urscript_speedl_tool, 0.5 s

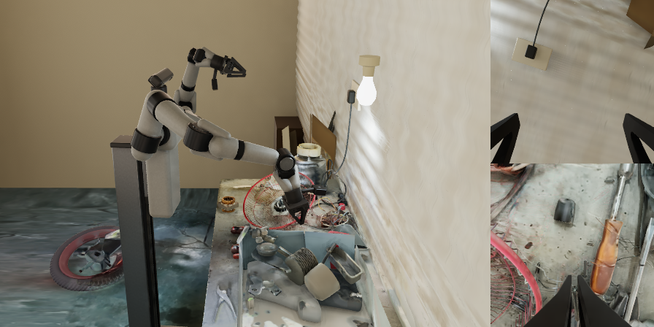R 191 763 1514, 28 96 9, 22 2 -97, 5. L -8 339 2008, 93 36 -11, 0 31 95, 89. Camera 837, 0 34 94, 100 0 0

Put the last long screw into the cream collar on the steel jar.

speedl(in_tool([0.060, -0.065, -0.156, 0.07, 0.18, -0.61]), a=5) # right
rq_move(255) # right
speedl(in_tool([0.000, 0.000, 0.000, 0.00, 0.00, 0.00]), a=5) # left
rq_move(3) # left
